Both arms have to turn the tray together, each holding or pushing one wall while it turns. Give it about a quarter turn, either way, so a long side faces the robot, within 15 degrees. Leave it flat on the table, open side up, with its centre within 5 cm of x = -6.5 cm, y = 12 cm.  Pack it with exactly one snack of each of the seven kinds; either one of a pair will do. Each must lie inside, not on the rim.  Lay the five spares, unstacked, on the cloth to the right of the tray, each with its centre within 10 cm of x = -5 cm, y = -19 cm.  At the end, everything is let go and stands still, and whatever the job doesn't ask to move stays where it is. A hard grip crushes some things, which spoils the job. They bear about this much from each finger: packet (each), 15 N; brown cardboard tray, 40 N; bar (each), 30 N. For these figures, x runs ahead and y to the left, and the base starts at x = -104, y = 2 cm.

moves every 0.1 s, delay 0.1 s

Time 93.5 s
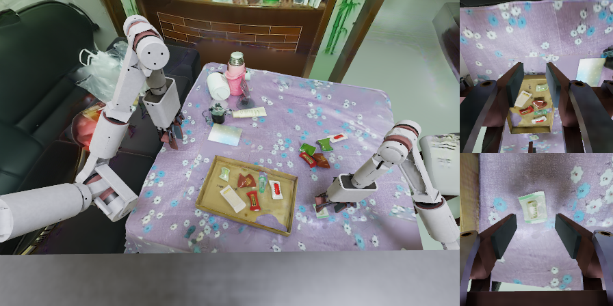C557 R578667307499600499600501502051e638635268 L463632344501600501528499596030e423619306 E500557

R499475537501482500500
R499475538501482500500
R499475538500482500500
R499485523500490500500
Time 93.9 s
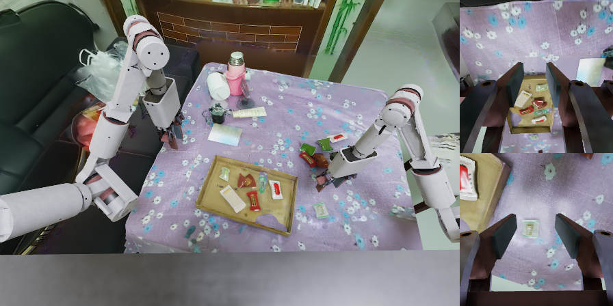C557 R578656322499600500596501529051e636628284 L463632344501600501528499596030e423619306 E500557

R500495507
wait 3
R499501503e499500501
R498503511500496500500e497500503
R497506522500492501500e494499506
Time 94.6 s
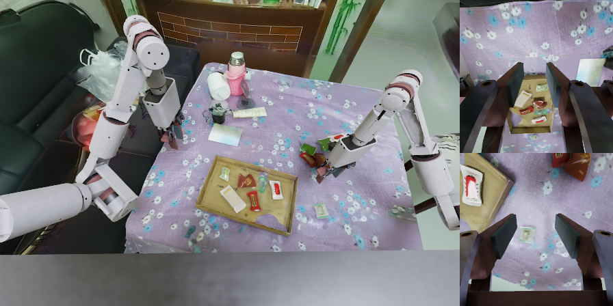C557 R577654327499600500593501536051e635625289 L463632344501600501528499596030e423619306 E500557

R496509530500490501500e492499508
R497512535500488500500e490498510
R499513536500486500500e490498510
R501514534500487500500e491498509
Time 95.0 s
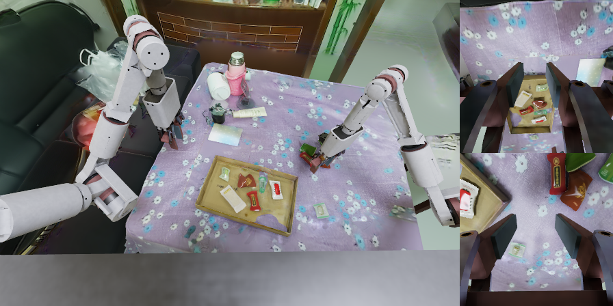C557 R576660342498600500584501554051e632625292 L463632344501600501528499596030e423619306 E500557

R502513530500489499500e491497508
R502511523500491499500e493498507
R501506514500495500500e495498504
R501502505e498499502
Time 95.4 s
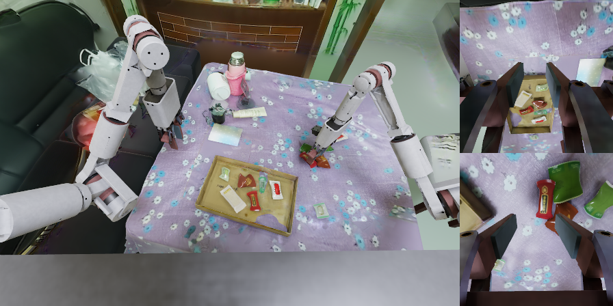C557 R577664351499600500577501564051e629624295 L463632344501600501528499596030e423619306 E500557

hold
hold
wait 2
R499512501e499504496
R499536502500503500500e499511487
